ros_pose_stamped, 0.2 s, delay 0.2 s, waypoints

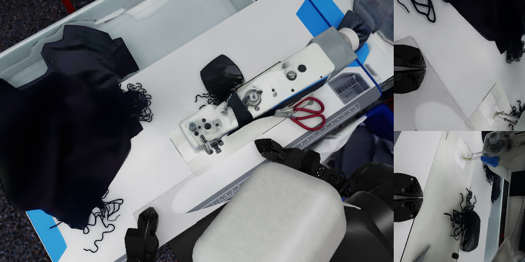R 205 -213 12, 83 31 -46, 35 -94 0, 0. L 213 192 12, 55 -42 -73, -60 -80 1, 0. Camera 197 30 991, 15 -10 -98, -55 -84 0
right_pose: {position: {x: 0.2052, y: -0.2128, z: 0.0121}, orientation: {x: -0.840, y: -0.149, z: -0.514, w: 0.093}}
right_gripper: {position: 0.0000}
left_pose: {position: {x: 0.2128, y: 0.1915, z: 0.0124}, orientation: {x: 0.882, y: -0.294, z: 0.349, w: 0.120}}
left_gripper: {position: 0.0000}

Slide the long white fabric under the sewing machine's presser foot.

right_pose: {position: {x: 0.2112, y: -0.2125, z: 0.0064}, orientation: {x: -0.844, y: -0.149, z: -0.506, w: 0.091}}
left_pose: {position: {x: 0.2196, y: 0.1996, z: 0.0085}, orientation: {x: 0.884, y: -0.290, z: 0.350, w: 0.112}}
left_gripper: {position: 0.0002}
